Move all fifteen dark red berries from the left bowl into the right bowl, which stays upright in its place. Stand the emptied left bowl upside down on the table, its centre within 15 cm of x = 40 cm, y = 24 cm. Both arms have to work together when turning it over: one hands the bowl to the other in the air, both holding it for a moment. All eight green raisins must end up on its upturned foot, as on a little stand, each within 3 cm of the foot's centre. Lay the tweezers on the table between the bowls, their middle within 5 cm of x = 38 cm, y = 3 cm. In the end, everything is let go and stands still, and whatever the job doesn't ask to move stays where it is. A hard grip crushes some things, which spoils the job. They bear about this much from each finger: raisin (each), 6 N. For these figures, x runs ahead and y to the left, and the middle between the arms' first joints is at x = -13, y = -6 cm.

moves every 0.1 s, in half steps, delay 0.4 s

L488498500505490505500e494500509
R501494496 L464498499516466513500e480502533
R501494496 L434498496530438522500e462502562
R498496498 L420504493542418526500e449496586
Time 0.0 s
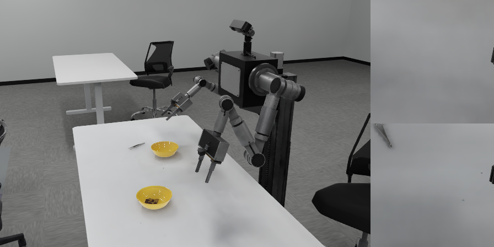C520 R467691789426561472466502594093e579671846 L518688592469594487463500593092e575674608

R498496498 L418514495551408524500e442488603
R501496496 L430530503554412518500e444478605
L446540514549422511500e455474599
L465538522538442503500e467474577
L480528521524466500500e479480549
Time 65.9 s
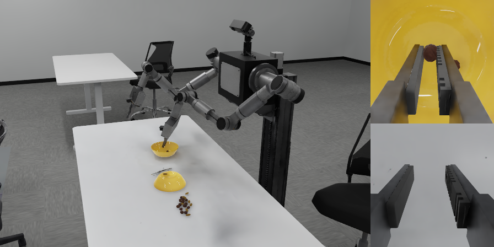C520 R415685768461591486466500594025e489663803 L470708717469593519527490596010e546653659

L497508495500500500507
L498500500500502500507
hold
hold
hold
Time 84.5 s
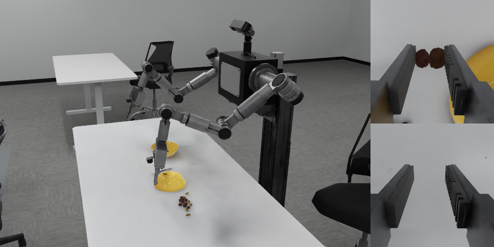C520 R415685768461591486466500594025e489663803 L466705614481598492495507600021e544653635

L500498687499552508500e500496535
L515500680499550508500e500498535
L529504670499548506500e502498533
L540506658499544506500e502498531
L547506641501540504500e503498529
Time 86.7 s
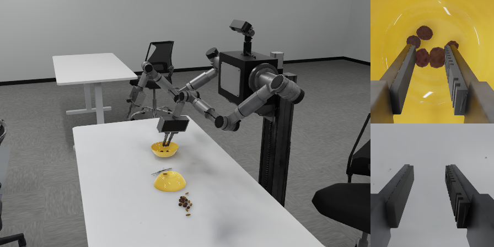C520 R415685768461591486466500594025e489663803 L473708720469593518583517553021e545651657

L500512512
L499504504500500500514
L500500500500500500507
hold
hold
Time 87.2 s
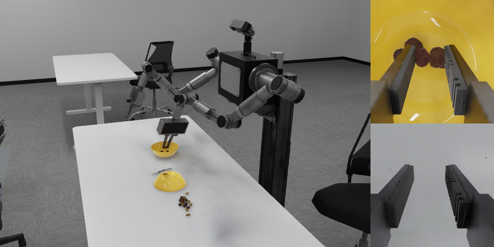C520 R415685768461591486466500594025e489663803 L472713724469593518583517553021e547652663

hold
hold
hold
L500488498
L503476494
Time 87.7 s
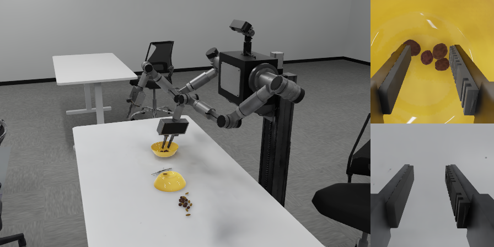C520 R415685768461591486466500594025e489663803 L472713724469593519583517553029e547652663

L507448485500500500507e502504498
L512426480500500500507
L507454487
L500488498
hold
hold
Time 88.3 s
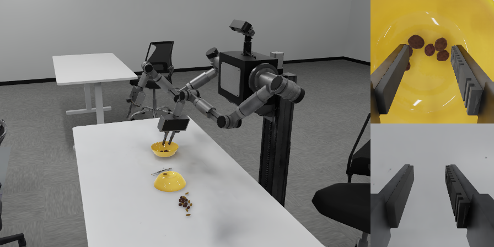C520 R415685768461591486466500594025e489663803 L474705723469593519583516553033e547652663

hold
L499500494e500502498
L488502475500494500500e500504492
L475502451498488500500e498504487
L465504426498486498500e495502483
L460506401496480497500e495504475
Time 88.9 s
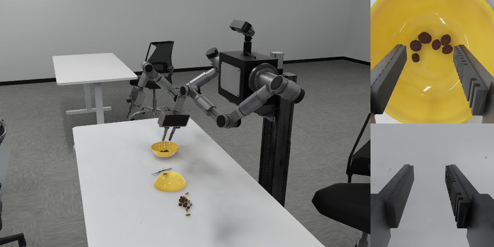C520 R415685768461591486466500594025e489663803 L474701721469593518583517553035e547652663

L456506378496476497500e495504471
L457506360496474497500e496506469
L461506340495468495500e494504464
L468508321495464495500e493502460
L481508309495464493500e494502456
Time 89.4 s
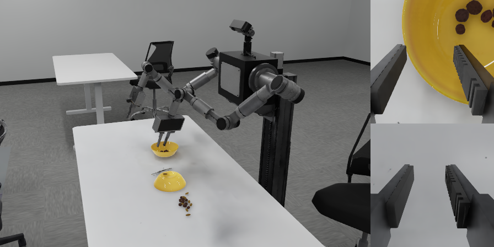C520 R415685768461591486466500594025e489663803 L466703703469594513576516563035e546653658

L498508302496462491500e494500456
L513504299496460491500e496500457
L533508301498460489500e498500457
L548508310500460490500e498498457
L562510320502458488500e498496459
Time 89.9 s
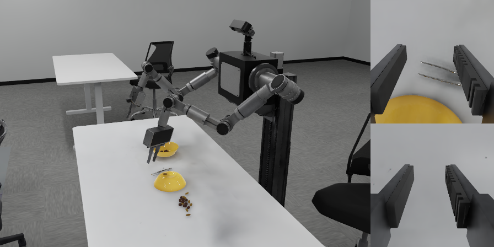C520 R415685768461591486466500594025e489663803 L458705657472596500554515583035e545654648

L574510341502460488500e499494461
L584508355504462489500e501496464
L588510376506466489500e500494465
L589508396508468491500e500492469
L583508418508470491500e499492473
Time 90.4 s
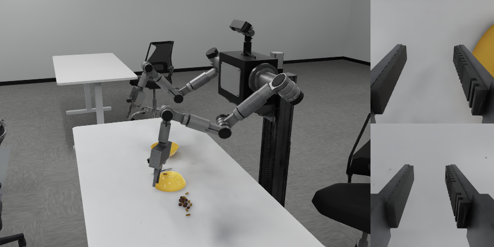C520 R415685768461591486466500594025e489663803 L470708607484598492521512597035e544653637

L578508433508474491500e499492475
L566508451509478494500e500492480
L554508463507482495500e499494484
L539504475505488497500e500496488
L523502488502494498500e499498494
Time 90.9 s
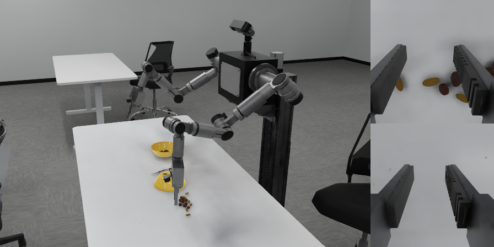C520 R415685768461591486466500594025e489663803 L493711578496600495492505600035e544652629

L509500496e500498498
hold
hold
hold
hold
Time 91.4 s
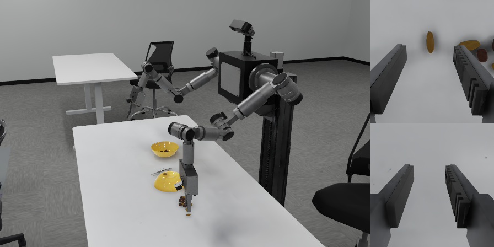C520 R415685768461591486466500594025e489663803 L504712571499600499480501598035e544651626

L500512502500496500481
L500524502500492500482
L502528502500490500490
L502522500500492498500
L500518500
L500516500
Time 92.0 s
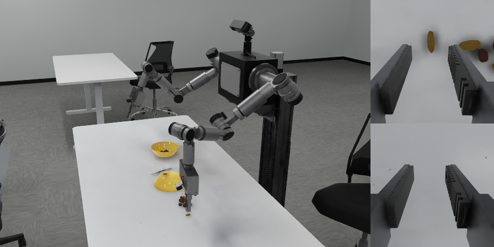C520 R415685768461591486466500594025e489663803 L504713571499600499478501598024e544651626

L500516500
L500516500
L500512500
L500508500
L500504500502500502489
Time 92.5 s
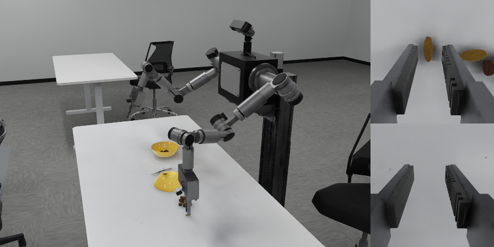C520 R415685768461591486466500594025e489663803 L504718571500600499474501597019e545652626

L500500500502500502489
L500500500500500500495
hold
hold
hold
